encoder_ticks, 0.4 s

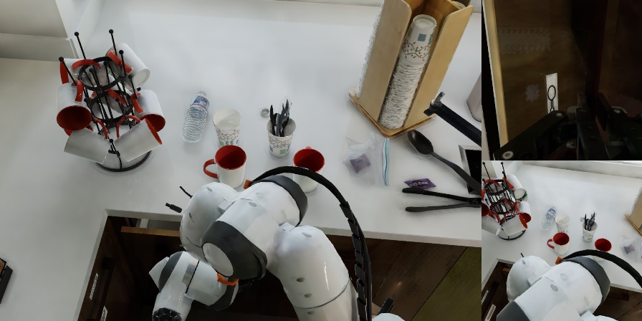R joints -12 42 13 -126 -115 129 70, 543 -105 -118, 42 -64 -64, -35 54 -77, 14. Camera 19 321 1245, 37 -47 -80, -78 -62 0
1911,2531,2191,620,745,3516,2844,14

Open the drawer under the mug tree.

1971,2505,2248,540,825,3466,2888,0
